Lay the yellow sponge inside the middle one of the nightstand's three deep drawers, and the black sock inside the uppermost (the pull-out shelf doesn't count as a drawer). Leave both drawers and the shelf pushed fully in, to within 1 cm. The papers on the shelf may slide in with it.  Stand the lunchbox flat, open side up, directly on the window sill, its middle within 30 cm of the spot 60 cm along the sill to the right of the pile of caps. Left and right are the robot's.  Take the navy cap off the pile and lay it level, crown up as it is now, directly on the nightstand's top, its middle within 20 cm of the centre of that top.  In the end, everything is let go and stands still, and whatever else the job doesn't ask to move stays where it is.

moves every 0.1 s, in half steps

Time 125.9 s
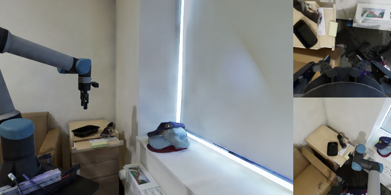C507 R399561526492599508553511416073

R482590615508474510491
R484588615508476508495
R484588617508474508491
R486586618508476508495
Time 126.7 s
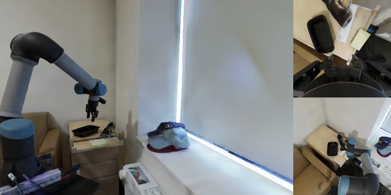C507 R395592570477596515574527438055

R484586617508474508491
R484588615508476508495
R486582608508476508491
R488576600506480508495
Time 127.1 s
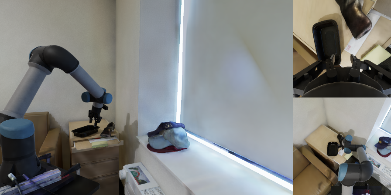C507 R392607591470594517581534452046

R490554572505484505495
R491540547503490503500
R494518519
R496510507
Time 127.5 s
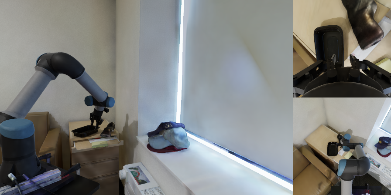C507 R392613599468593517583536457043

R496502499
R497504497
R497504497
R497504497
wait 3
R496512501
R491520502
R484544507
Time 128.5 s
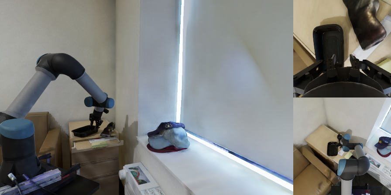C507 R390616599468593517583536458043

R477560509500498502500
R479562510
R482548508
R490532508
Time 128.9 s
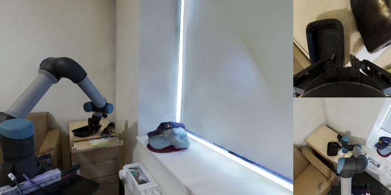C507 R387626601467593516583537458043

R490524506
R497512505500500498460
R499504504500500498460
R502500502500500498460
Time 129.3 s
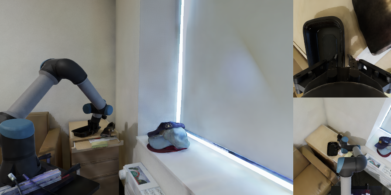C507 R386628601467593516583537458022

R502498502500500500471
R502498502500500500485
R502500502500500500491
R502500500500500500491
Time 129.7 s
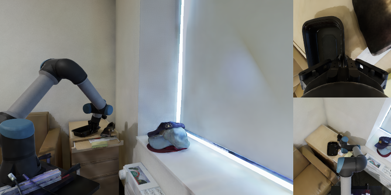C507 R386628601467593516583537458008

R502500500500500500491
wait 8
R500488498
R499476496
R500444492
R501420486
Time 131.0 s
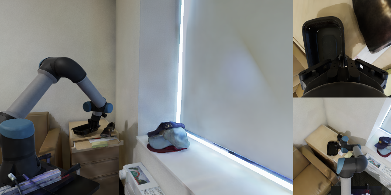C507 R386622601467593516583537458008

R502404484
R500404482
R499428485
R498450489
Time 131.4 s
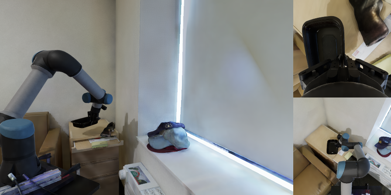C507 R386607598467593516583537458008

R499478494
R499488496
R498496498
hold
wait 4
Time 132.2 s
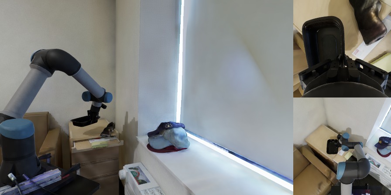C507 R386605598467593516583537458008

R507498487500504500491
R514496474
R532490438500512500491
R546486412500516500491
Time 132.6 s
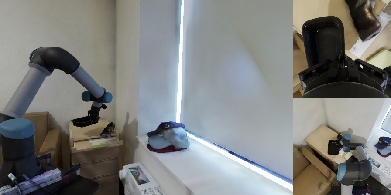C507 R390604590468593517581537454008

R563482385500522500491
R568480378500520500491
R572480373500522500491
R572480373502522498491
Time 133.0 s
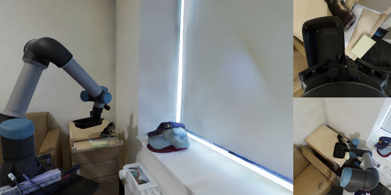C507 R402601568470593521574537444008

R572482373502524498491
R574482373500522498491
R578484374500524500491
R580486374500524500491
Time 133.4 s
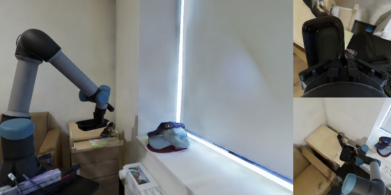C507 R415597545474593526565536434008

R581490377500524500491
R581492377500524500491
R585494378500524500491
R587494378500524500491
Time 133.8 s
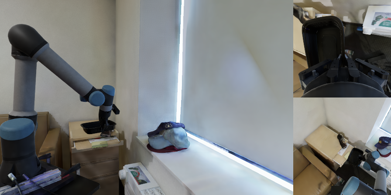C507 R430596522479593530554536424008

R590496383500524500491
R590498383500526500491
R592500383500526500491
R592502383500526502491
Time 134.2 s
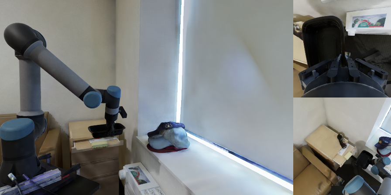C507 R447595501484593533541537417008

R594502382500526502492
R594502384500526500492
R596500384500526500492
R598500385500524500492
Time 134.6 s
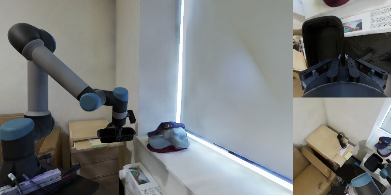C507 R463595480489593535527537411008

R604500386500526500492
R605502390500526500492
R610504396500526500492
R613504398500524500492
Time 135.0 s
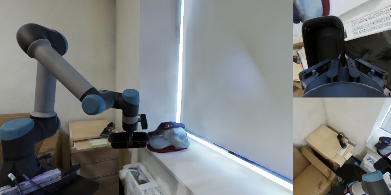C507 R482595460495593536512537408008

R618504404500524500492
R621506408500526500492
R626506416500526500492
R629506420500526500492
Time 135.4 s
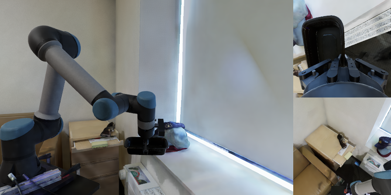C507 R504596444501593536498537407008

R633506427500524500492
R634508432500524500492
R637510439500522502492
R640510441500522502492
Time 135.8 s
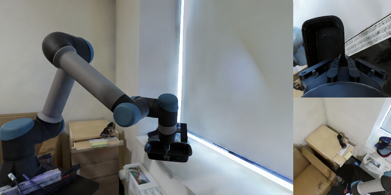C507 R529597432506593536484536408008

R641512446502522500492
R641512448500524500492
R641512448500524500492
R643512448500522500492
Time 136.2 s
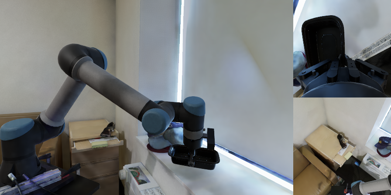C507 R555598423512593534471536411008

R634514452502520500492
R625514454500520500492
R587540468500514502492
R556564478500510502492
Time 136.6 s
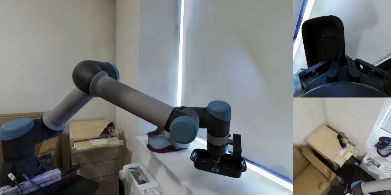C507 R575602416515593533461536415008

R520574492
R509562496
R500546498
R500538500
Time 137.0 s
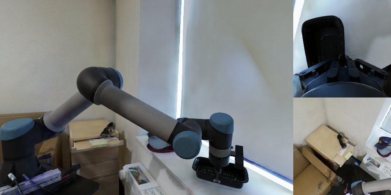C507 R577611415515593533460536416008

R500524500
R498516500
R498510500
R498510500
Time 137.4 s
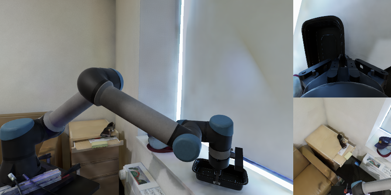C507 R576612415515593533460536416008

R500508498
R500508498
R500506500
hold
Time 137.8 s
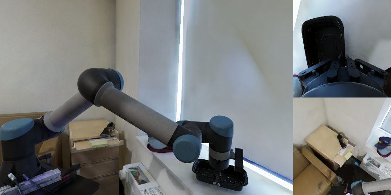C507 R576613415515593533460536416008

R500502500500500500527
R500500500500500500527
R500500500500500500527
R500498500500500500518
